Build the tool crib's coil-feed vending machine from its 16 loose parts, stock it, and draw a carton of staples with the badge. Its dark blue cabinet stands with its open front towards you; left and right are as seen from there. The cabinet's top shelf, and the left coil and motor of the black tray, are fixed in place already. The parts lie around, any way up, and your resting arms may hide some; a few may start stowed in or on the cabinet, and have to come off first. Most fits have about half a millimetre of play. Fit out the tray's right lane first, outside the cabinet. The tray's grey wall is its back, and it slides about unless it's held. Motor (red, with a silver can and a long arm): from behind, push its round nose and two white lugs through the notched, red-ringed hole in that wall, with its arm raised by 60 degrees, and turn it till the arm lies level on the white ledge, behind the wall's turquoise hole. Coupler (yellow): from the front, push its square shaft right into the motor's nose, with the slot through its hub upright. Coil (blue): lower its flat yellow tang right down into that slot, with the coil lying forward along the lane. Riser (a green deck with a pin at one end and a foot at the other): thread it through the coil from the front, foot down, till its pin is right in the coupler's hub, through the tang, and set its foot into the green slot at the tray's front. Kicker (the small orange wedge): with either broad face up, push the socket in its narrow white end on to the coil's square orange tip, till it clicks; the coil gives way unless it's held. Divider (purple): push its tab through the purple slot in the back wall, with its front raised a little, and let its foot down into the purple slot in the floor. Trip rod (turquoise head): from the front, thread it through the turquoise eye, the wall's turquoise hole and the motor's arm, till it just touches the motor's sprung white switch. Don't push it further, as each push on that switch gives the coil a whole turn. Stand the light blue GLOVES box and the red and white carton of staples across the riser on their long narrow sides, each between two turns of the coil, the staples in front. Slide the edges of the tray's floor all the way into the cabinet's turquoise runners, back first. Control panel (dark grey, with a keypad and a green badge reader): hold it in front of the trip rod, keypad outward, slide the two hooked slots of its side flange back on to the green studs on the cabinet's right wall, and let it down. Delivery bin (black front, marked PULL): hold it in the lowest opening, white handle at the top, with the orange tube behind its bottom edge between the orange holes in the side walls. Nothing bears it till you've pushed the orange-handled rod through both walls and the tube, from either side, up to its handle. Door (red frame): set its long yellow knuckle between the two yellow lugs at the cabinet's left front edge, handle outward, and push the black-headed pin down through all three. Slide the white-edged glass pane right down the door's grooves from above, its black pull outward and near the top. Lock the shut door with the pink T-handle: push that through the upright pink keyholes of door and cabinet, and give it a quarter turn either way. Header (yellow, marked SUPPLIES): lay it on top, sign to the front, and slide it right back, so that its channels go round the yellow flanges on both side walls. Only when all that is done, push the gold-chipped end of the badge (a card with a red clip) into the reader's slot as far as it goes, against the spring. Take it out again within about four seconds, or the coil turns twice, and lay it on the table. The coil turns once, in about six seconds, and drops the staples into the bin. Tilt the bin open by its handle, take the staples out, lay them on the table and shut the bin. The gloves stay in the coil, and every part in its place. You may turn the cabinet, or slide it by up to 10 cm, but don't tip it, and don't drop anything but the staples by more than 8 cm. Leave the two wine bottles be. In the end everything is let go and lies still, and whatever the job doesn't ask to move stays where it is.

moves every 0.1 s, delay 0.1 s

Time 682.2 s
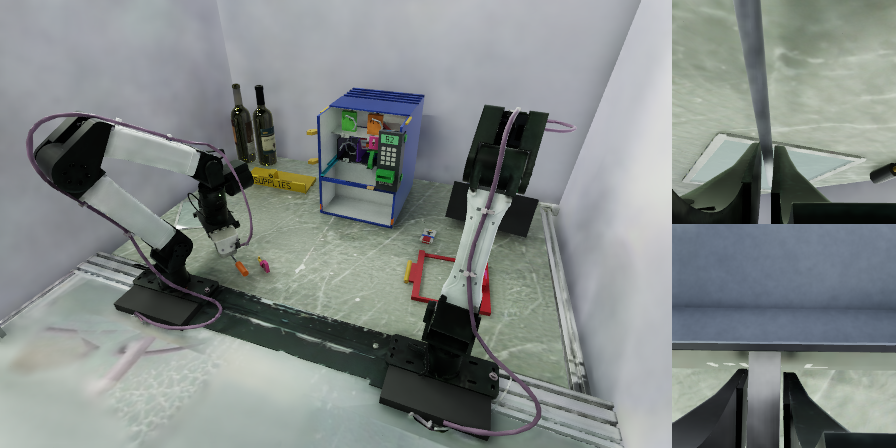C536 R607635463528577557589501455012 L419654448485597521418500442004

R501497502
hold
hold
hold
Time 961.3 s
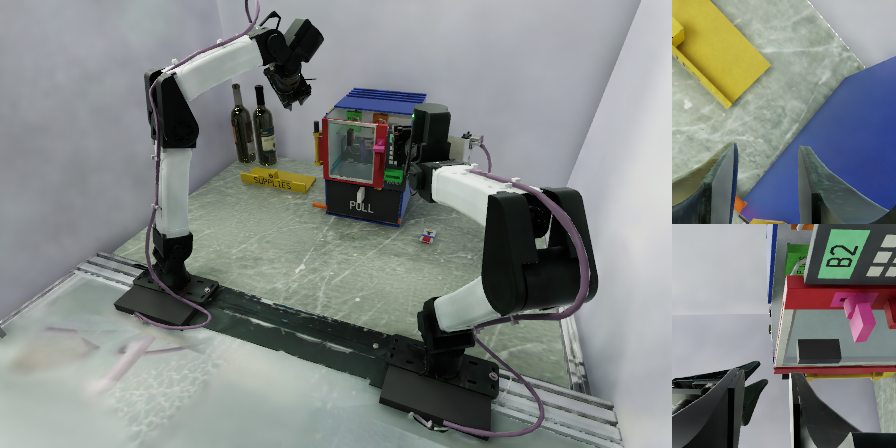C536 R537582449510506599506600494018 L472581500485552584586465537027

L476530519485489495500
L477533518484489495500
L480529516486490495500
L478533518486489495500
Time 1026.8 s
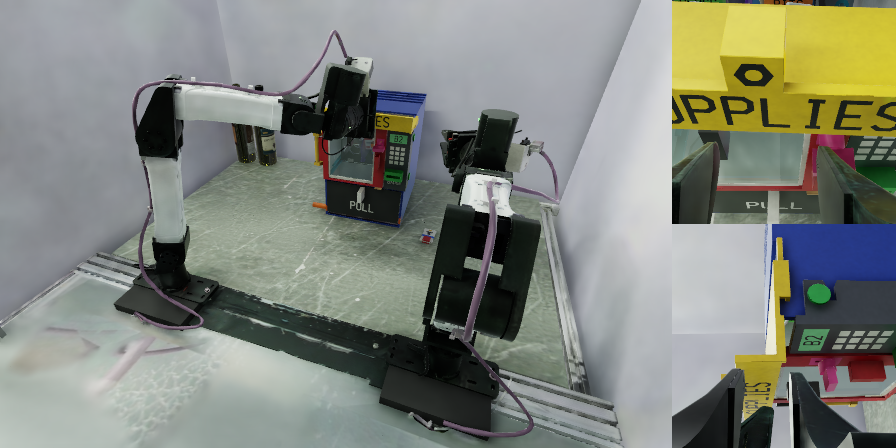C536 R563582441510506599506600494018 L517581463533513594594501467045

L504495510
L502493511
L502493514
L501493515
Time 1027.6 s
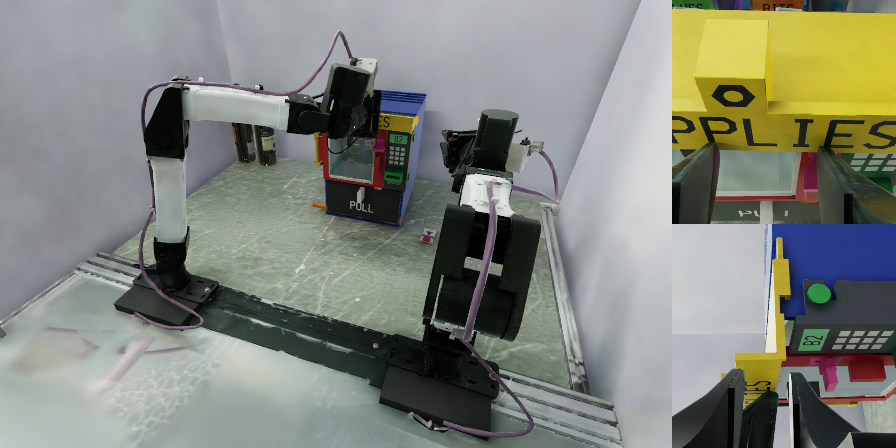C536 R563582441510506599506600494018 L519582466534514593594501466045

L501494516
L501494517
L501493516
L501493516
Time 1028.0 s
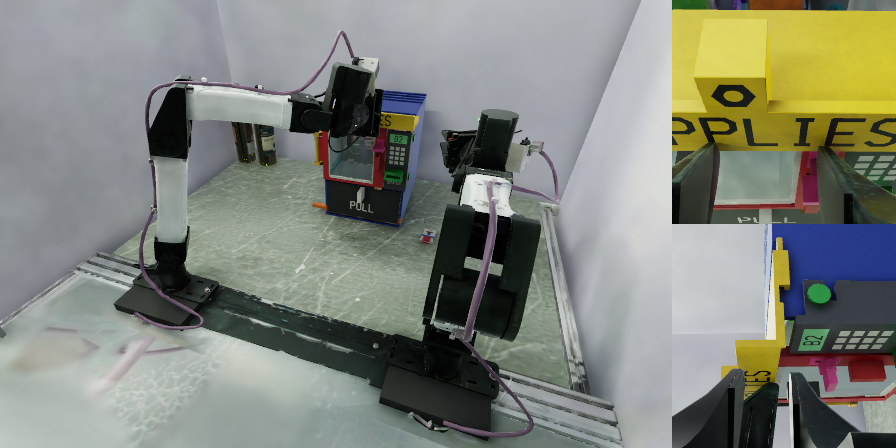C536 R563582441510506599506600494018 L520582468534515593594501466045

L501493515
L501492515500500499500
L500492513
L499493511
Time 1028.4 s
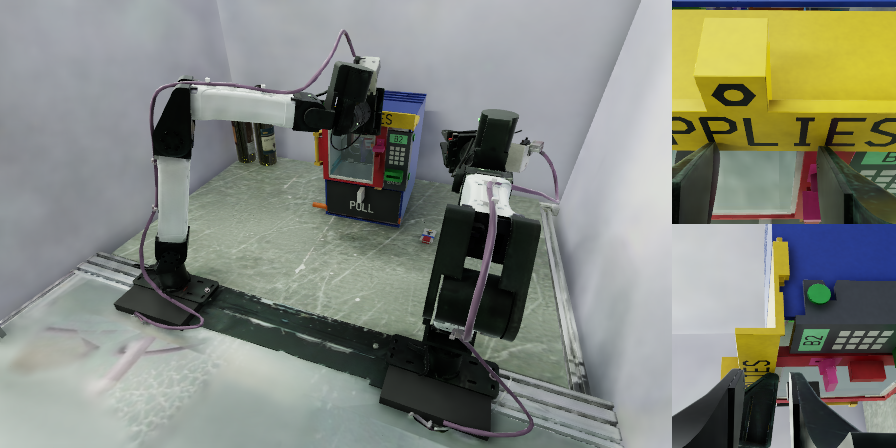C536 R563582441510506599506600494018 L521582471534515593594501466045

L498494508
L498495507
L498495507
L497494507
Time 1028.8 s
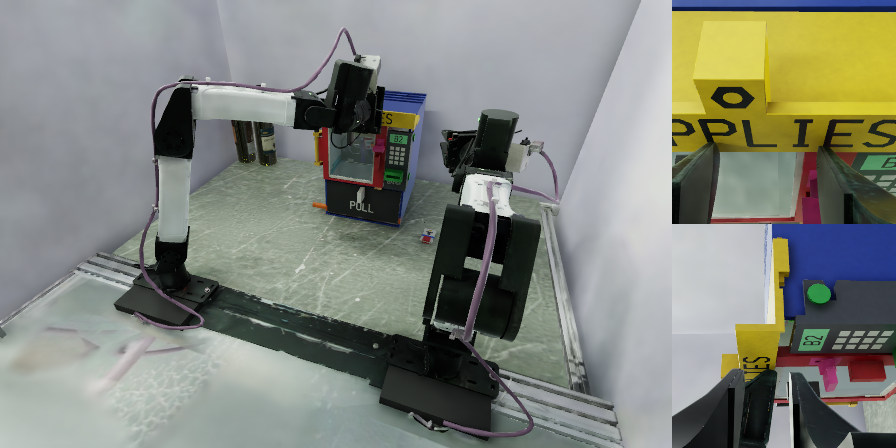C536 R563582441510506599506600494018 L521582471534515593594501465045

L497495507
L498496505
L498497503
L498497503
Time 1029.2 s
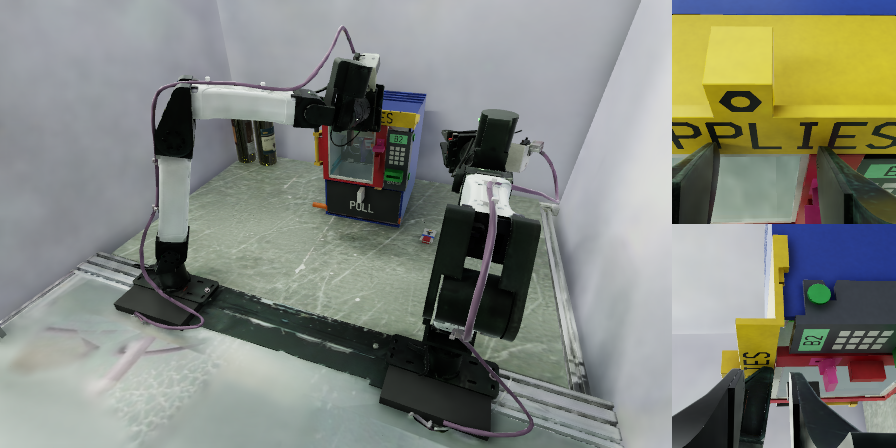C536 R563582441510506599506600494018 L521581472534515593594500465045

L498498502
L499498502
L499498502
L499498502
L499498502
L499499502
L499499502
L499499502
L499499502
L499499502
L499499501
L499499501
L499499501
L499499501
L499499501
R500513501496499493500 L495499491
R500526502492497487500 L492499480
R499539503488496481540 L488499470
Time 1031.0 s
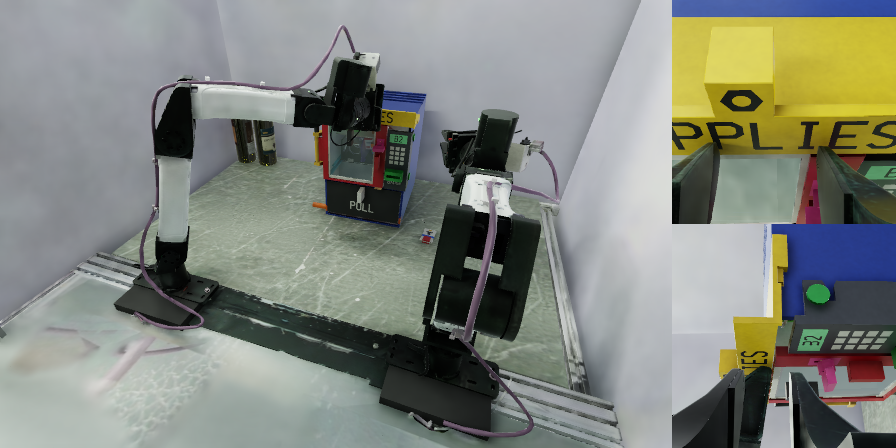C536 R563583441510506599508599493018 L521581472534515593594500465045

R499549503485496478540 L485499460
R498555502483495477537 L487505461496503492500
R497557502482494476510 L491510466492506485500
R498556502482494476506 L492519476488507480500
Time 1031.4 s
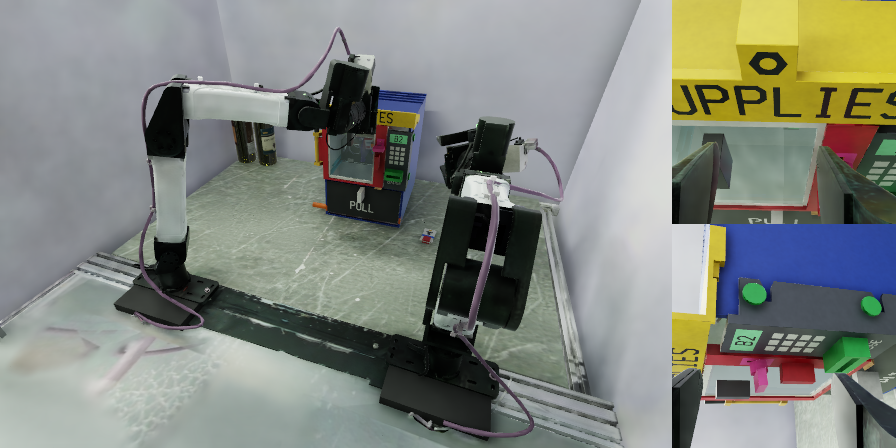C536 R563593443509515599527595484062 L517581468531514594595500468045

R499556501482495476500 L496522480486508476500
R500556500482496475500 L499524482484510474500
R500556499482496475500 L501522482484511472500
R502556499482496475500 L502521481484511471500
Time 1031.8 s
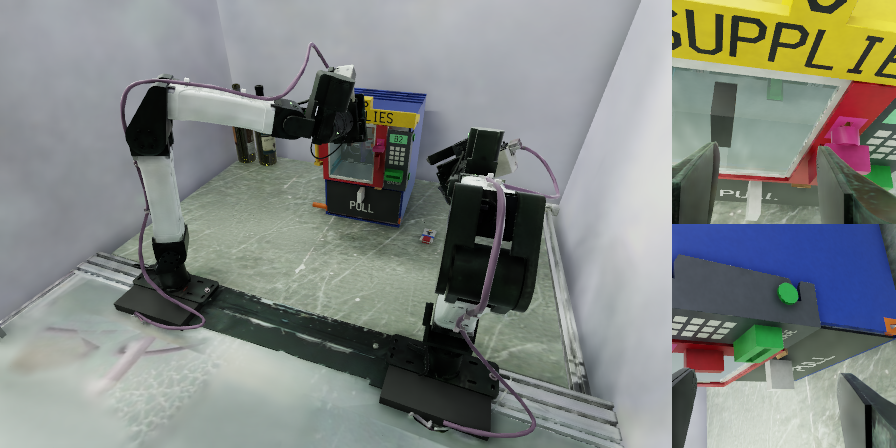C536 R561606444508527596548584473065 L513588466536518592593480468045

R503556498482496475500 L503519479484512471500
R504555498483497474500 L504519478483512471500
R504553498483497474500 L504518478483512471500
R505551499484497474500 L504518479483512470500
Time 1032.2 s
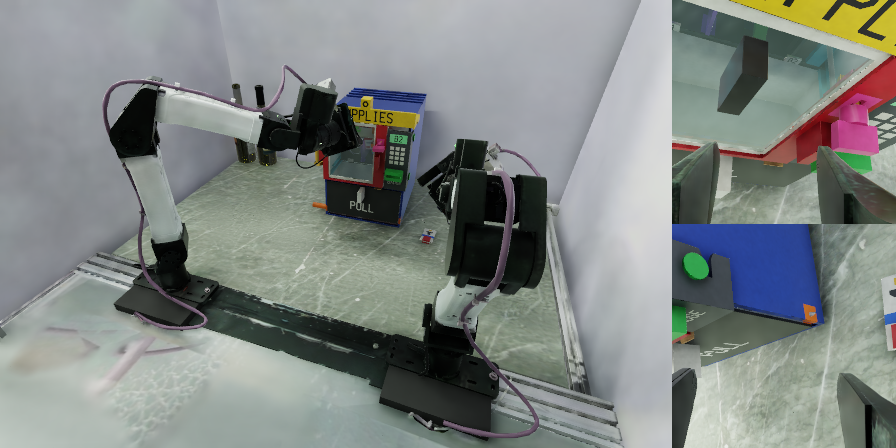C536 R560621445510541591566566463065 L510595466544520587584455469045

R507547500486497474500 L504518478484512470500
R507545500487497474500 L504518478484513470500
R507544500487496473500 L505516477484513470500
R507542501487496473500 L505513477484513470500
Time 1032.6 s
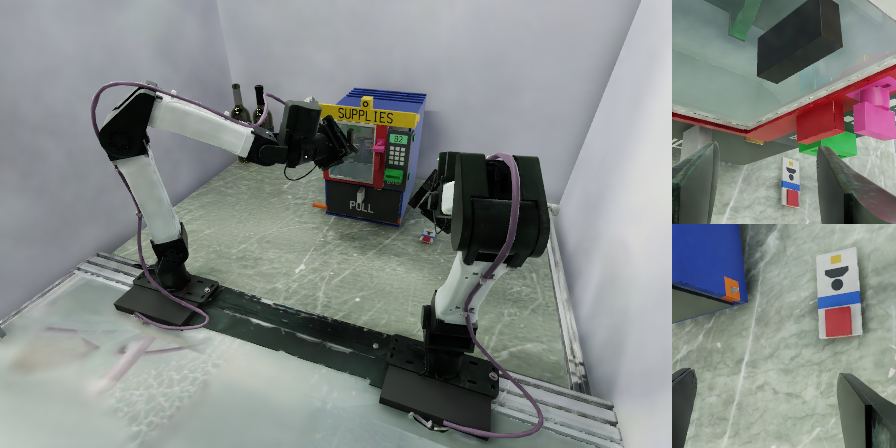C536 R560635445515552584580543459065 L508603466552521583569433473045

R508541501487497473500 L505511477484513469500
R509539500488497475500 L504510477485513470500
R509534500490498477500 L504508477487512473500
R510527499492499480500 L505504477489511476500
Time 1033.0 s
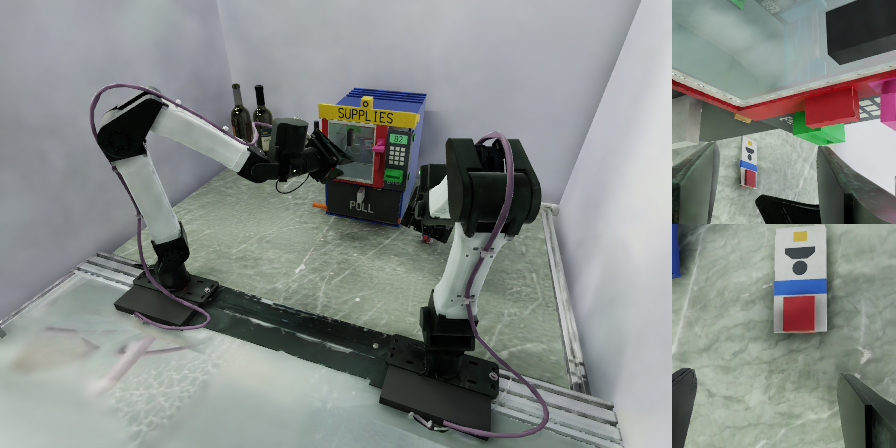C536 R559648446523559577590518460065 L506609465560518578551416481045

R509516499496500486500 L505504477489511477500
R508507498498501491500 L505508477489511478500
R507501498500501494500 L503514479489511481500
R505502497500501496500 L505513479491510486500
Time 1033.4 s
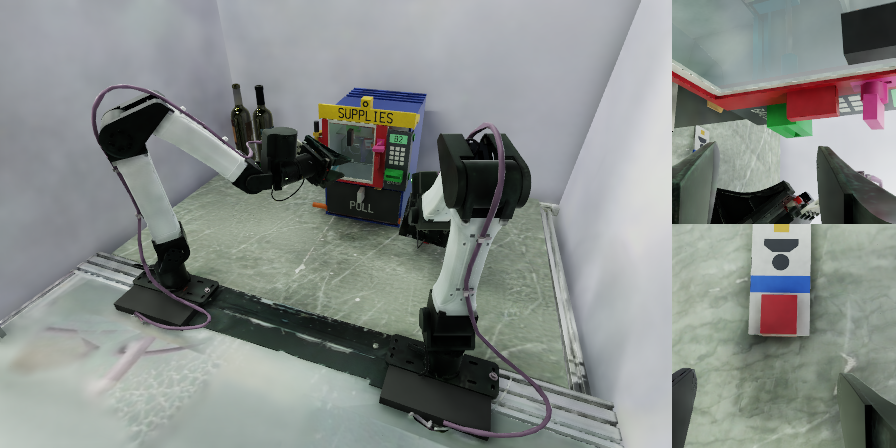C536 R560653447528560575592505461065 L505610465565511575532406486045

R504502496499501497500 L505511479492510488500
R503503496499501498500 L504508479492510488500
R502504496 L503513480492510488500
R501503496 L501517480491510489500
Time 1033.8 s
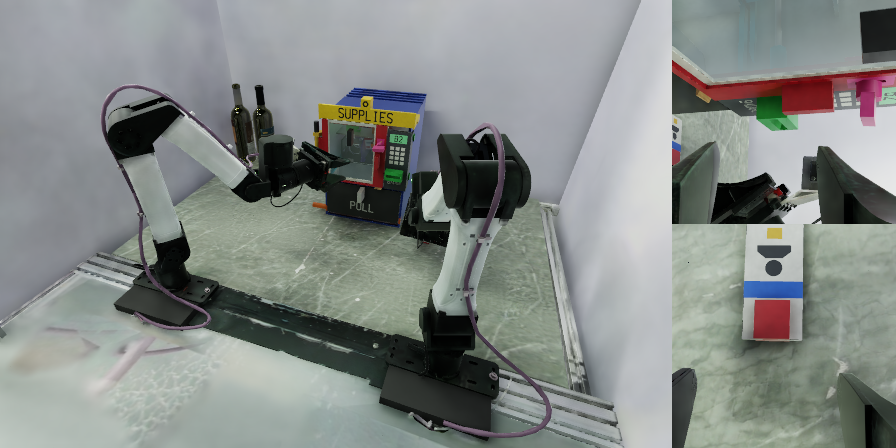C536 R561653447530559575592503461065 L505612464569507572521403490045

R501502498 L502516479492509490500
L503510479493509492500
L504505479495508494500
L504505480496508496500
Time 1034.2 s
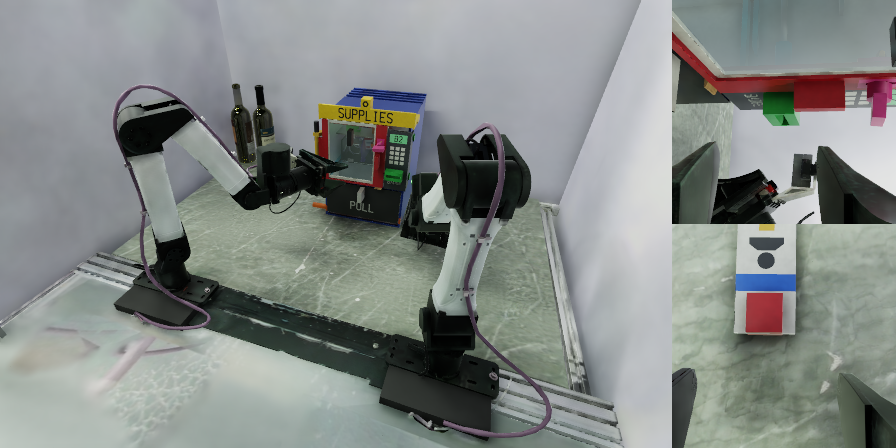C536 R562654446531559575592502460065 L505615464570506571513401495045

L503508480497507498500
L503510481497507499500
L503512481497507500500
L503511483497507501500
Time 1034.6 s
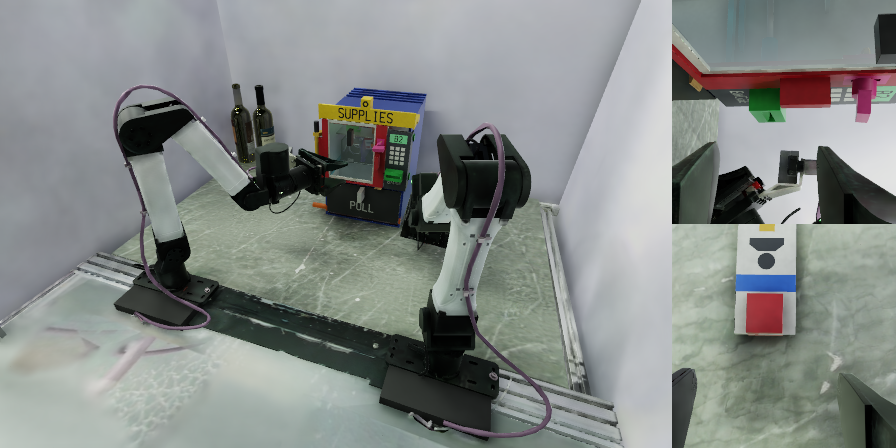C536 R562654446531559575592502460065 L505614463571504570510401496045

L503506487498505500500
L504501490499504500500
L503500494
L501499498
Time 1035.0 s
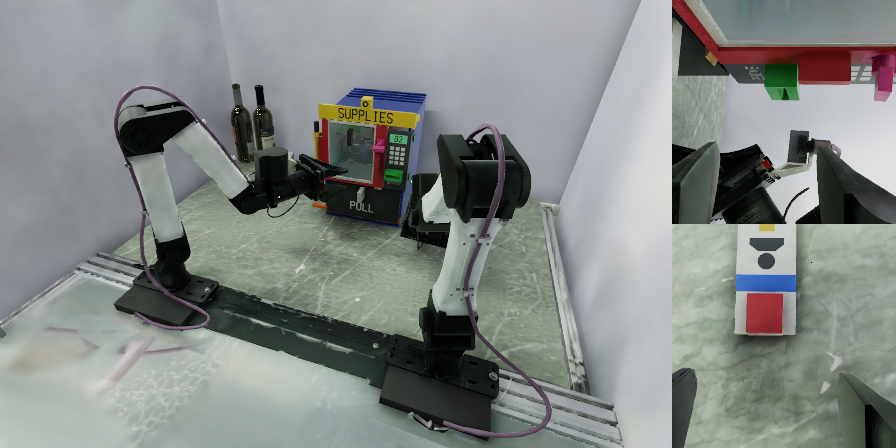C536 R562654446531559575592502460065 L505616460575506566510401498045

hold
hold
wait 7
R501505508500501498500
R503510514
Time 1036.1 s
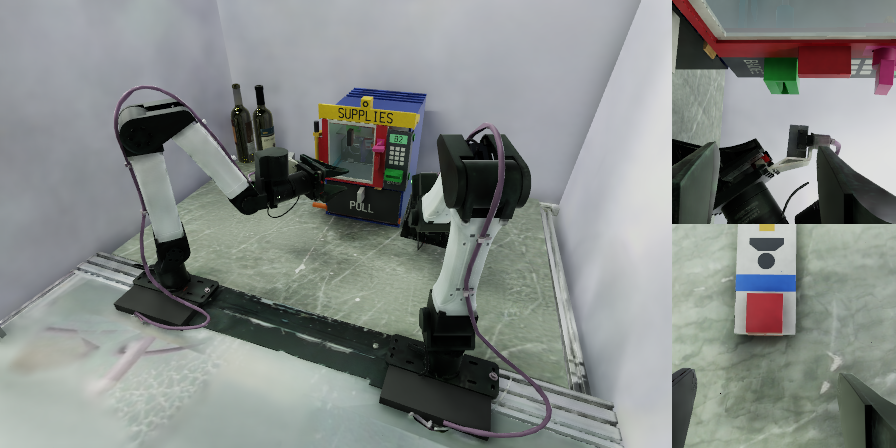C536 R562654446531559575592502460065 L506616459575506566510401498045

R504512519500501496500
R504502519502501496500
R505492522505501497500
R506494518504501497500
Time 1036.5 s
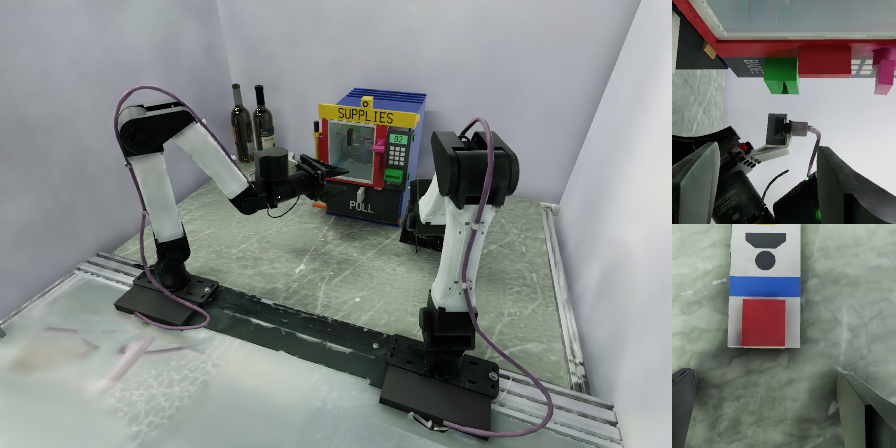C536 R562660448532561572592500460065 L505616459575506566510401498045

R506495517503501498500
R506495514503501498500
R506497511
R506499510
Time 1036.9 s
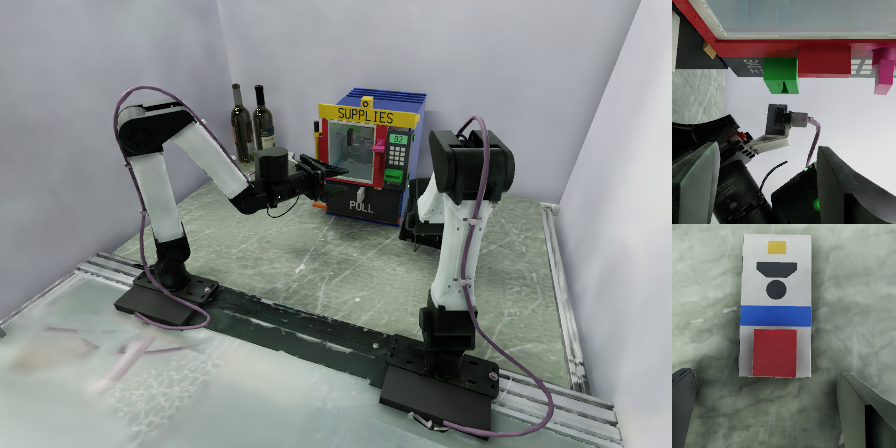C536 R562660452532559574592500461065 L505616459575506566510401498045

R507500511
R507502511
R507502507
R506502504
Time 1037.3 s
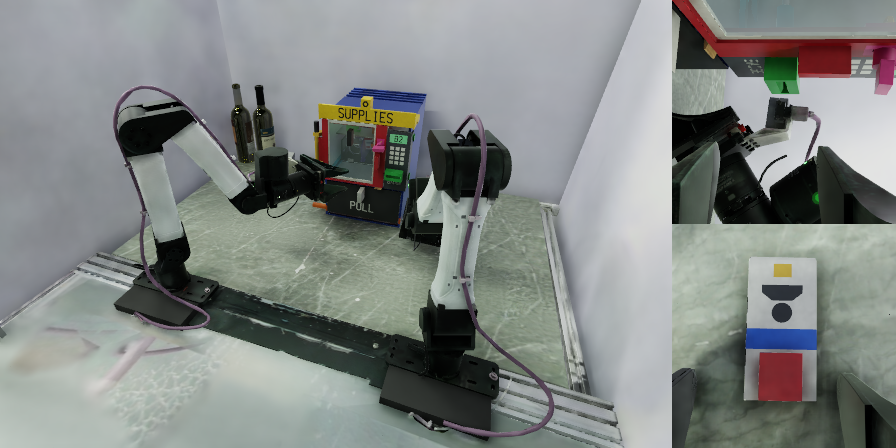C536 R563660455532557575592500461065 L505616459575506566510401498045

R505502501
R504502500
R504502500
R504503500
R504503500
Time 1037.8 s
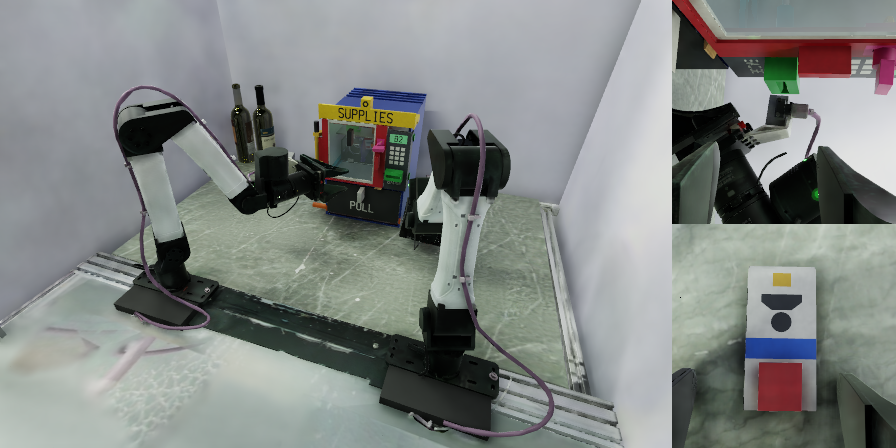C536 R563660456533557576592500460065 L505616459575506566510401498045

R503502499
R501502498
R500502497
R500502497
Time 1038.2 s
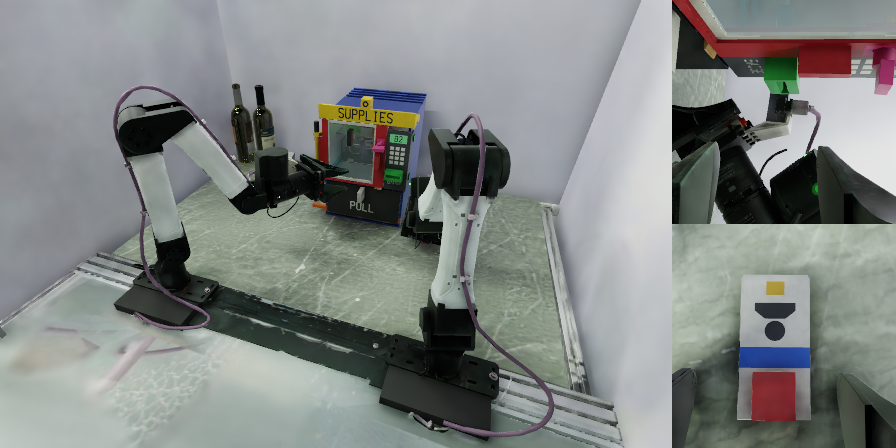C536 R564660456533557575592500460065 L505616459575506566510401498045

R500502497
R499502497
R499502497
R500502497
R500502497
R499502497
R500502497
R500502497
R500502497
R500502498
R500502498
R500502498
R500502498
R500502498
R500502498499500500460
R500502498499500500460
R500502498499500500460
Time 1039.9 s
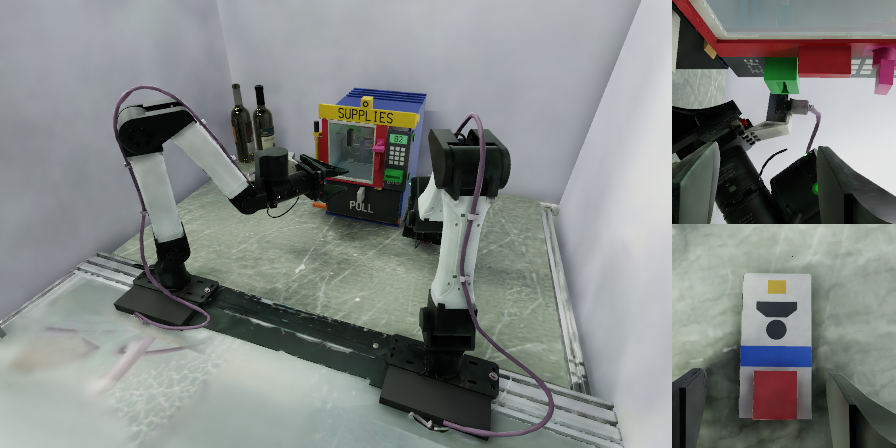C536 R564660456533557575592500460044 L505616459575506566510401498045

R500502498499501500468
R500502499499501500468
R501502499499501500468
R501502499
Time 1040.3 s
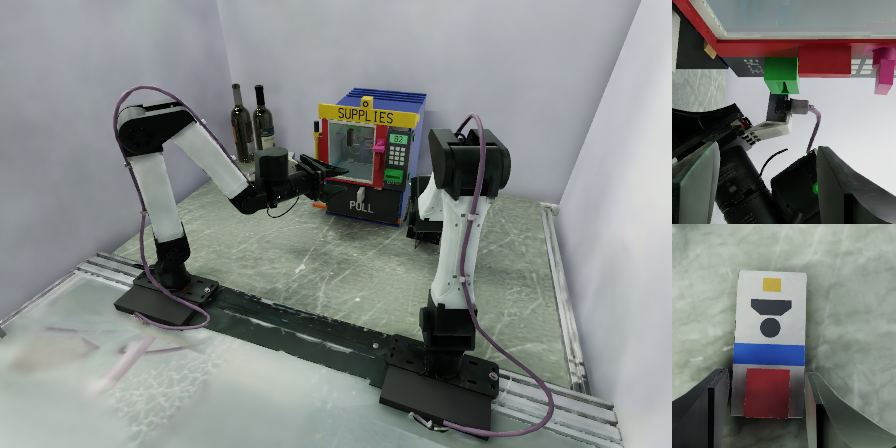C536 R564660456533558575592500460033 L505616459575506566510401498045

R501502498
R500502499
R500502499
R501502499
R501502498
R501502499
R501502499
R500490497
R499478495
R496467485
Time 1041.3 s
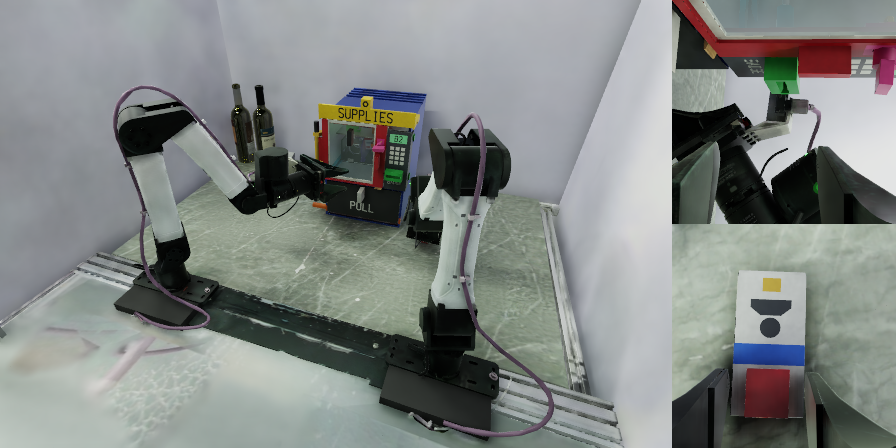C536 R564660455533559574592499461033 L505616459575506566510401498045

R492457481503501500490
R490448479507501500490
R487447477509501500490
R475449483509500500490
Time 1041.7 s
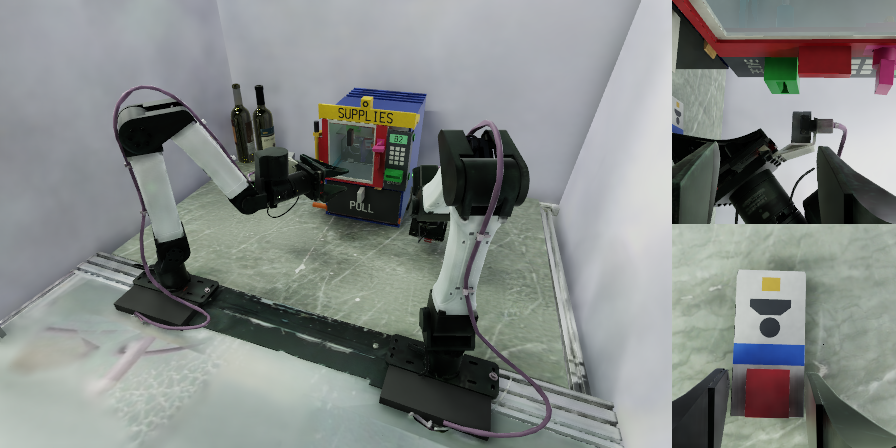C536 R563651446532563571592496461033 L505616459575506566510401498045

R465450490509499500490
R454449499510498500490
R450444506512498500490
R450436513515499501490
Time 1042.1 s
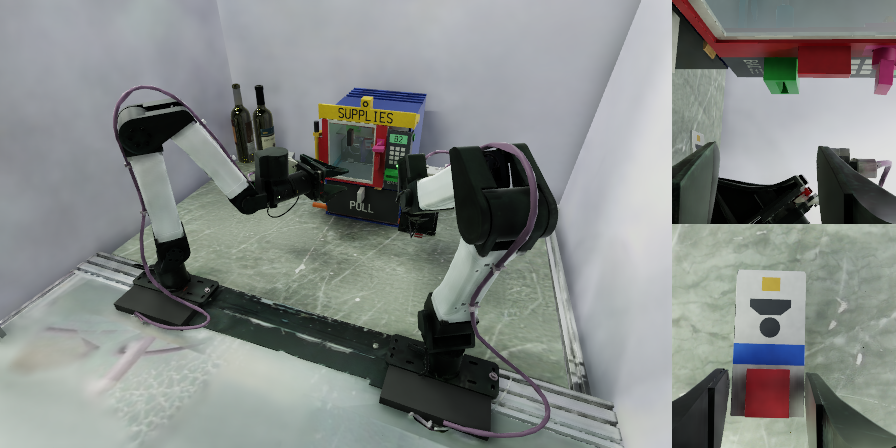C536 R552641438529563572595493468033 L505616459575506566510401498045

R451433514517500502490
R455436513516502503490
R457439512516502503490
R472451518514504504490
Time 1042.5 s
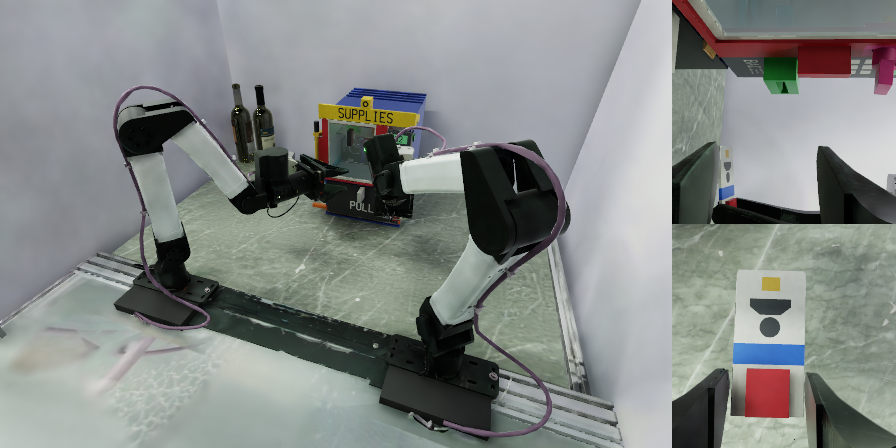C536 R536628439525559577597492476033 L505616459575506566510401498045

R486464522513505505490
R497475525511506505490
R499480525511505505490
R499477527512505506490
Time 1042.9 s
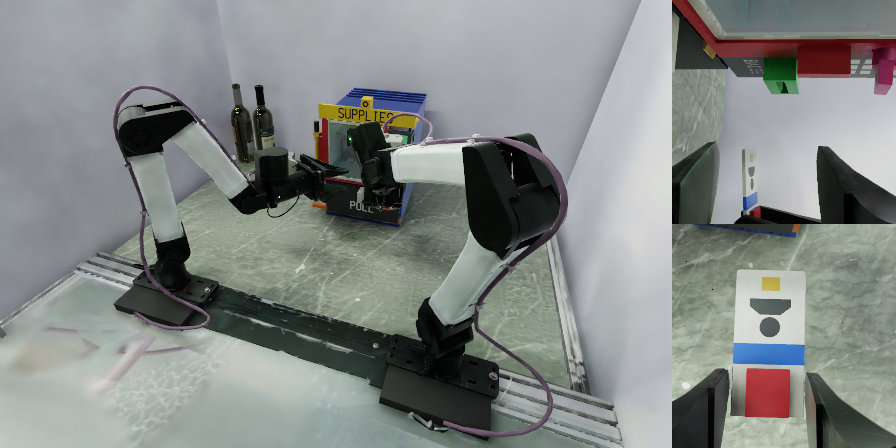C536 R532623440525558578597491476033 L505616459575506566510401498045

R497474528513504506490
R496472530514503506490
R495473530514502506490
R494473529514501506490
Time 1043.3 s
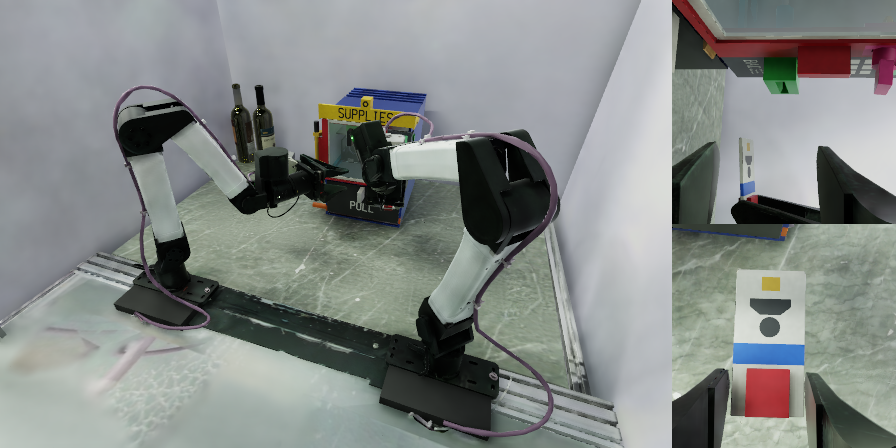C536 R534624442527559576596489474033 L505616459575506566510401498045

R492472527514501507490
R490471526515501507490
R489471525515500508490
R489472524515500507490
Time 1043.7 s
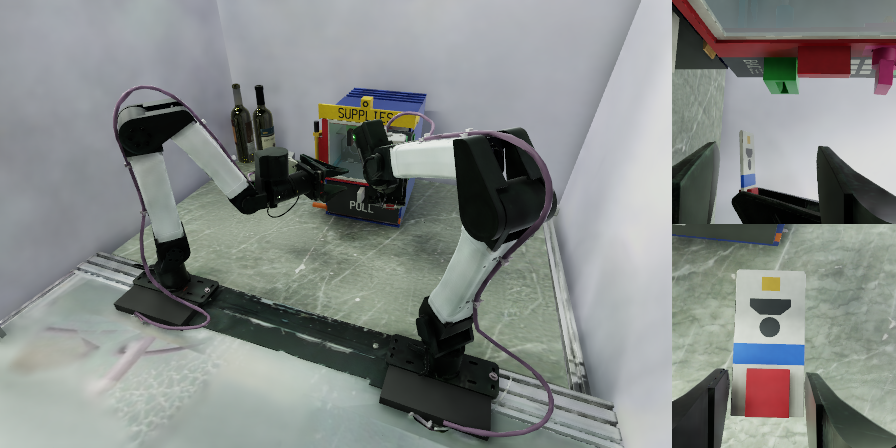C536 R535624443528559576596489473033 L505616459575506566510401498045

R489473524515501507490
R490474522514501507490
R492479518512501506490
R494485513509501505490
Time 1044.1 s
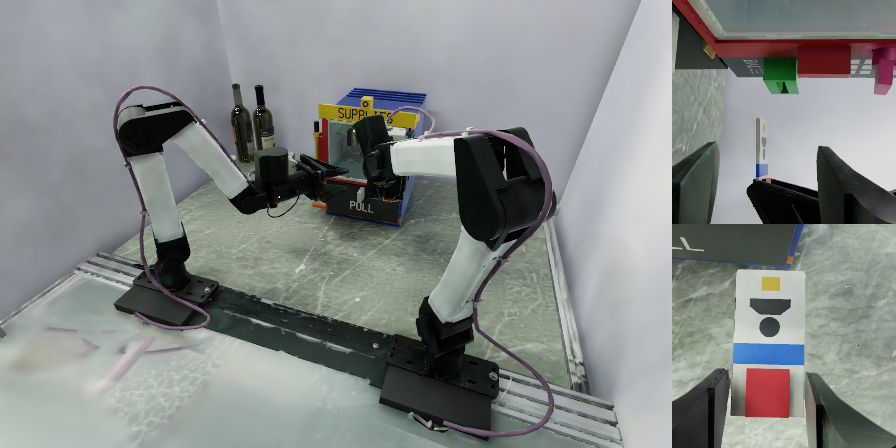C536 R533620446526555579596493473033 L505616459575506566510401498045

R496491509506501503490
R497494506504501502490
R499497503503501502490
R500499501
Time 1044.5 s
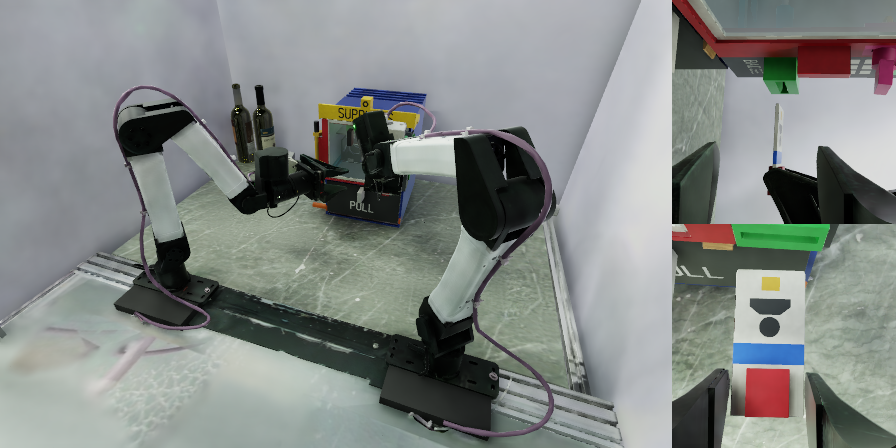C536 R532617449525551582596498472033 L505616459575506566510401498045

hold
R501502498
R501502498
R501502498
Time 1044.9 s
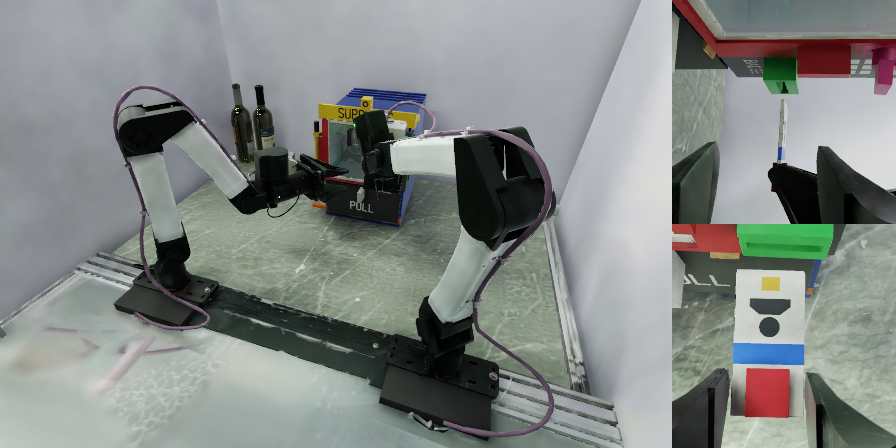C536 R532617449525550583596499472033 L505616459575506566510401498045

R502502498
R501502498
R501502498
R501502498
R502502498
R502502498
R502502498
R501502498
R501502498
R503503500498500499490
R505503503497501500490
R505503504496501500490
R506502507496501501490
R504500509496500502490
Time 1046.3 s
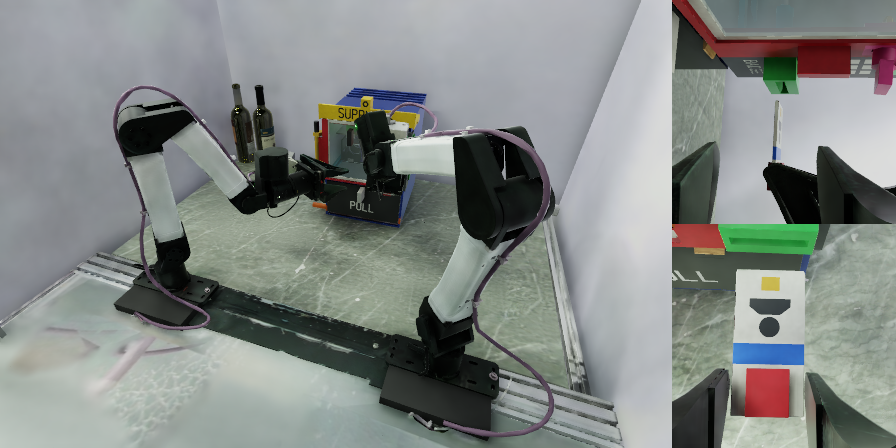C536 R534618449527552581595497470033 L505616459575506566510401498045

R502497510497500502490
R498497508498499502490
R495497506499498502490
R495498505500498503490
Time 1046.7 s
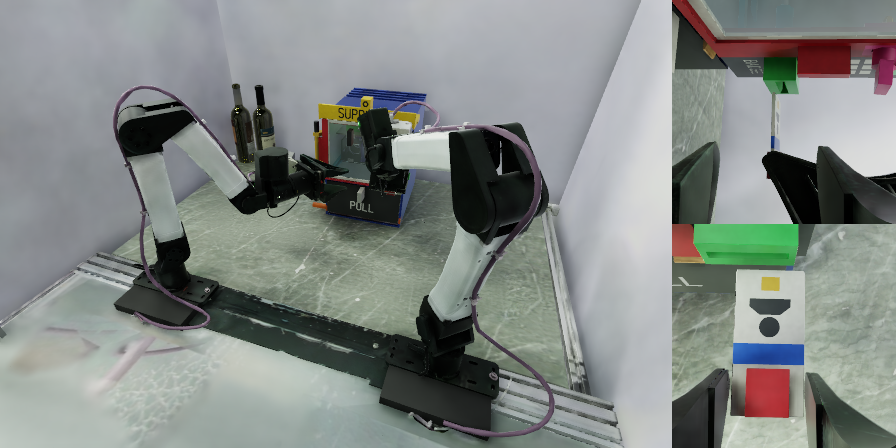C536 R536618450529554579595496468033 L505616459575506566510401498045

R495497505500498503490
R494497505500498503490
R495497505500498502490
R497498504
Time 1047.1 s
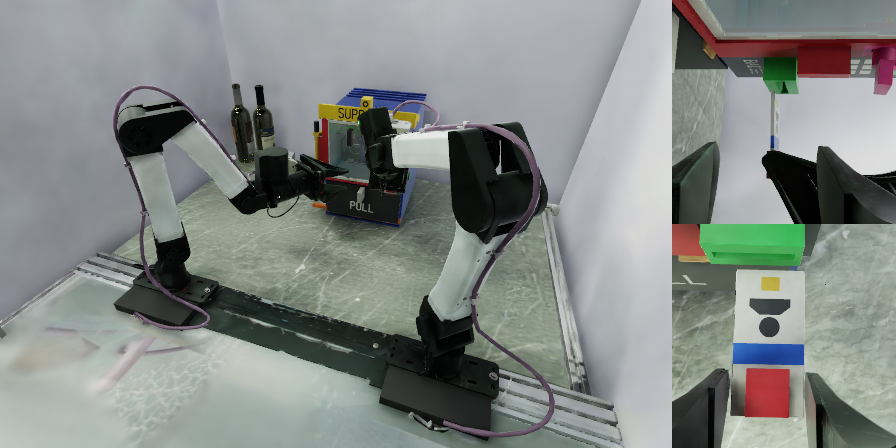C536 R535618451528555579595497469033 L505616459575506566510401498045

R499500502
hold
hold
hold
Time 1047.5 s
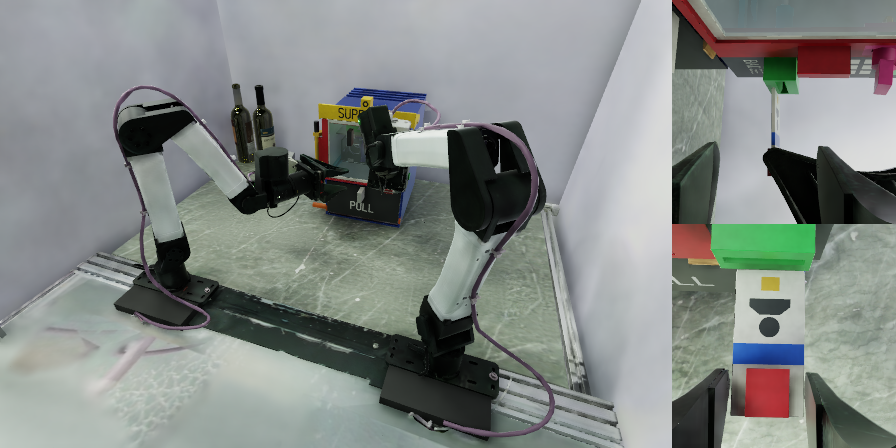C536 R535618452526555579595498470033 L505616459575506566510401498045

hold
R500498501502500500490
R499497502
R499495504503500501490
R498494505504500501490
R498493506505500501490
R498492507505500502490
R498493506505500501490
R498494505504500501490
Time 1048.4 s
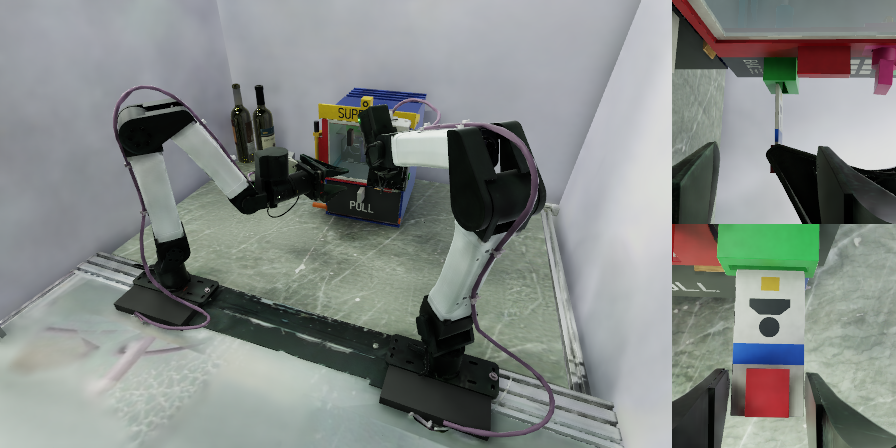C536 R534617452526554580595499470033 L505616459575506566510401498045

R499495504503500501490
R499496503
R499496503
R499496503
R499497502
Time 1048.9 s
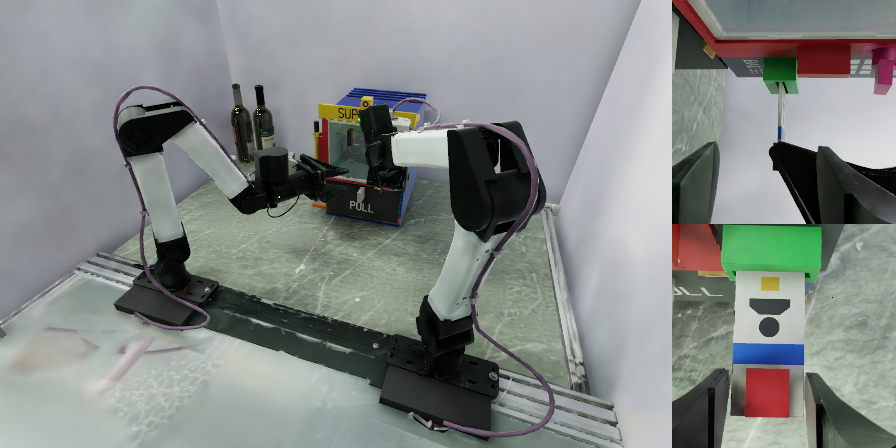C536 R534617453525553581595500470033 L505616459575506566510401498045

R499497502
R500498501
R500498501
R500498501
R500498501
R500498501
R500498501
R500498501
hold
R500498501
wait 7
R501499502500501500490
R502500504499501499490
R502500506
R503500507497502499490
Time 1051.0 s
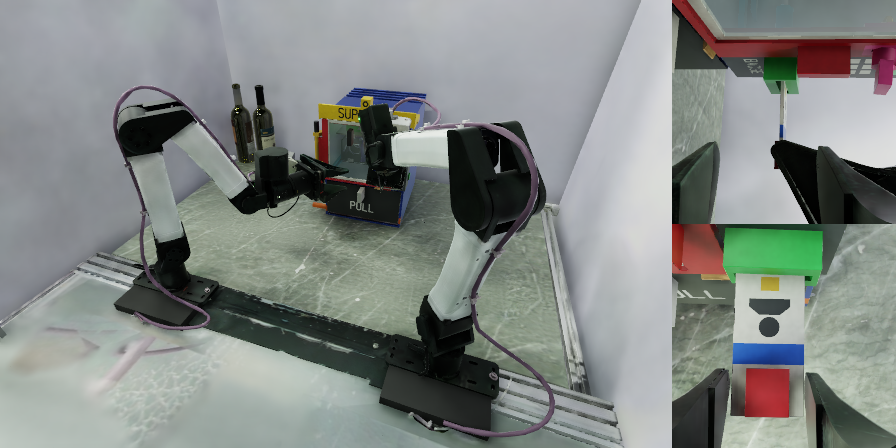C536 R534616453525553581595501470033 L505616459575506566510401498045

R503500506497501499490
R502499504
hold
hold
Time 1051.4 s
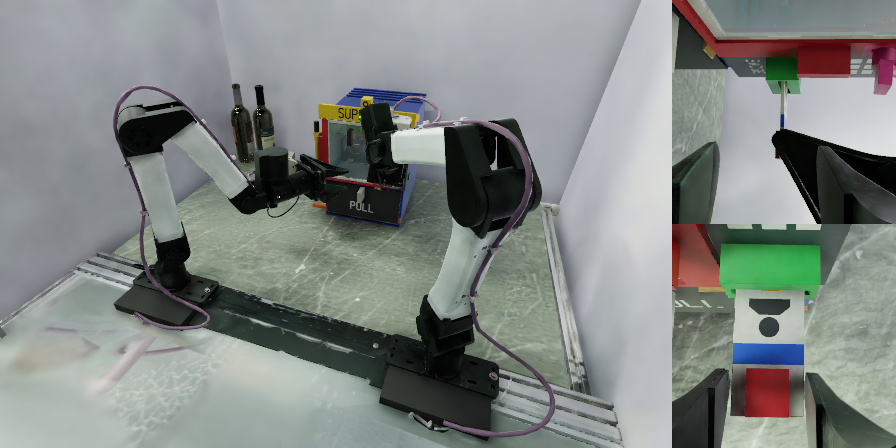C536 R535616455526553581595501469033 L505616459575506566510401498045

hold
R501501503
R502502507
R503502510
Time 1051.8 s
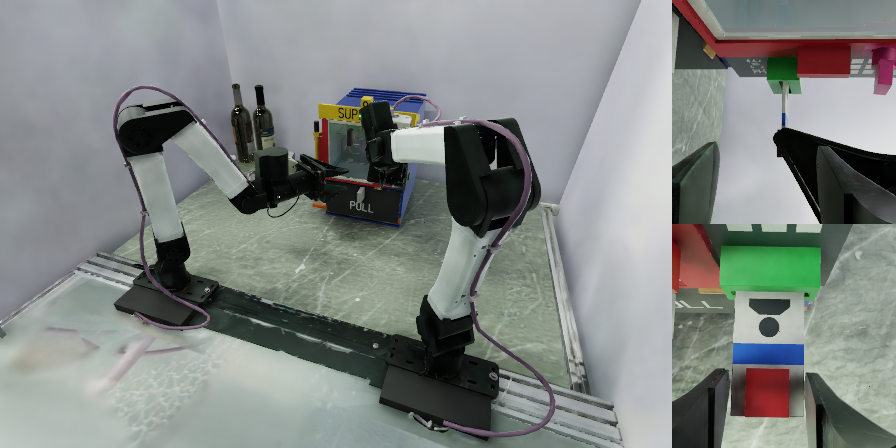C536 R535616456526553580595500469033 L505616459575506566510401498045

R504503510
R504503510
R504503511
R504504512
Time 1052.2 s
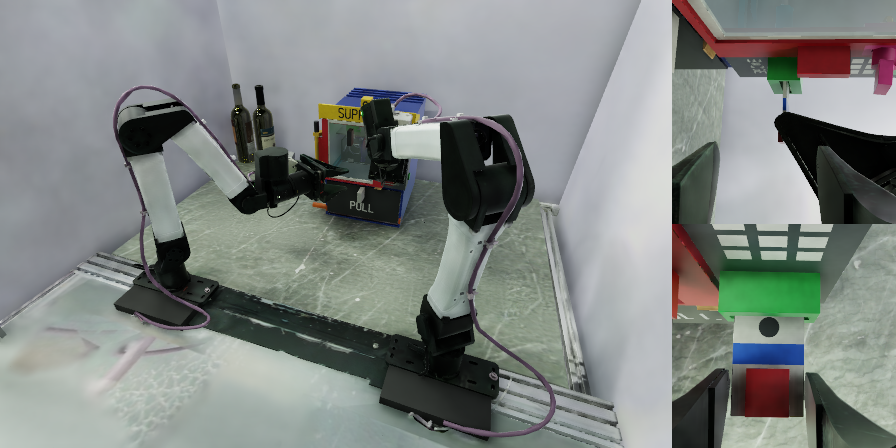C536 R536616459527554580595500469033 L505616459575506566510401498045

R504504513
R504504514
R505504515
R504503513
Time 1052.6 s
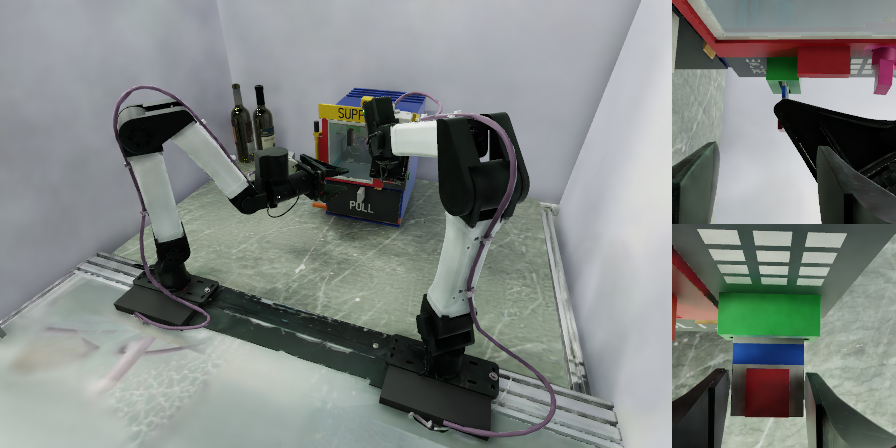C536 R537616461527555579595499469033 L505616459575506566510401498045

R503503511
R502502508
R502501507
R502501507
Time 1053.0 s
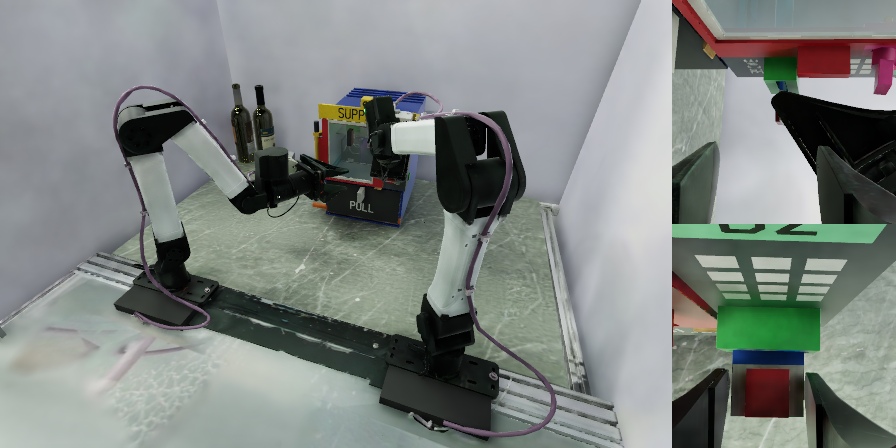C536 R537617462526555579595499469033 L505616459575506566510401498045

R502501507
R502501507
R502501507
R500501501
